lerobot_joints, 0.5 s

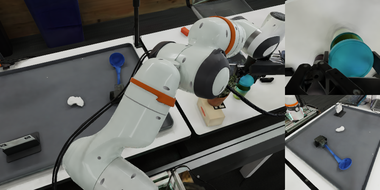R joints -55 51 -18 -68 18 118 -55, 305 -700 94, 1 -1 -100, 36 93 -1, 72. Camera -207 -11 869, 60 -22 -77, -34 -94 0
{"j1.pos": -55.4, "j2.pos": 51.0, "j3.pos": -17.6, "j4.pos": -67.7, "j5.pos": 18.0, "j6.pos": 118.3, "j7.pos": -54.9, "grip.pos": 82}

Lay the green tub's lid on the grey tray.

{"j1.pos": -55.8, "j2.pos": 50.3, "j3.pos": -16.9, "j4.pos": -68.6, "j5.pos": 16.9, "j6.pos": 117.9, "j7.pos": -54.6, "grip.pos": 37}
